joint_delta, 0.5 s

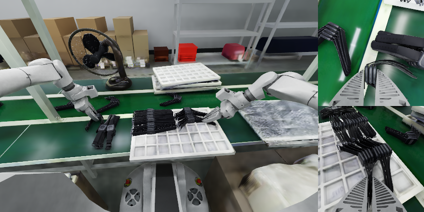R joints -46 -66 -45 -90 26 -26 62, 302 -239 42, 22 56 -80, 93 -36 0, 9. L joints 15 61 78 -68 -12 24 -67, 354 410 25, 18 -17 -97, -92 -38 -11, 32. Base. Camera -234 25 555, 79 0 -61, -1 -100 -1

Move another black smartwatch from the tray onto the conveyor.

R516475530454533408491491 L458529493420503577458468
